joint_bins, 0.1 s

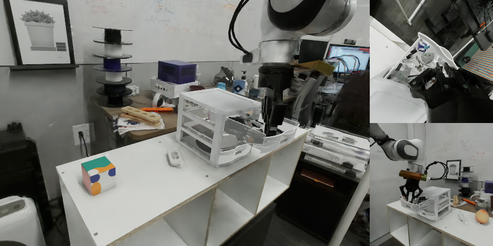R joints 9 13 -10 -119 7 119 -50, 520 19 139, -22 8 -97, -68 70 21, 23. Camera 278 504 365, 70 -59 -40, -61 -79 9

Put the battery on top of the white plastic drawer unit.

129 129 128 129 128 128 129 66
